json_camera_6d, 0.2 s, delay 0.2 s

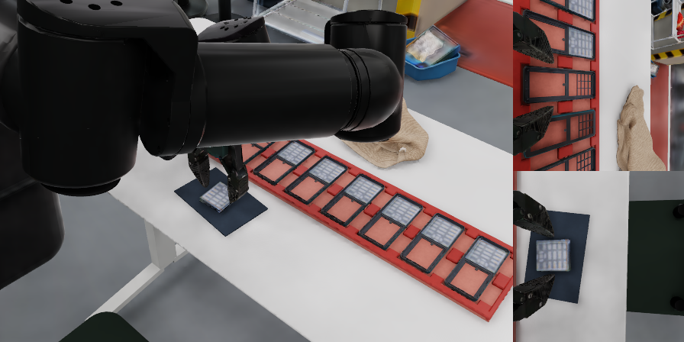R -66 39 1067, 1 74 67, -76 -43 48, 59. L -148 -117 1236, 47 17 87, 75 44 -49, 66. Camera 763, 0 -74 -67
{"right": {"position": [-0.066, 0.039, 1.067], "rotation": [-0.644, 0.518, -0.562, -0.765, -0.432, 0.478], "gripper": 0.059}, "left": {"position": [-0.148, -0.117, 1.236], "rotation": [0.465, -0.882, -0.075, 0.752, 0.439, -0.492], "gripper": 0.066}}

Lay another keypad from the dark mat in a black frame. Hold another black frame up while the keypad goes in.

{"right": {"position": [-0.065, 0.040, 1.067], "rotation": [-0.645, 0.519, -0.561, -0.764, -0.430, 0.480], "gripper": 0.060}, "left": {"position": [-0.147, -0.111, 1.242], "rotation": [0.466, -0.882, -0.073, 0.754, 0.438, -0.489], "gripper": 0.067}}
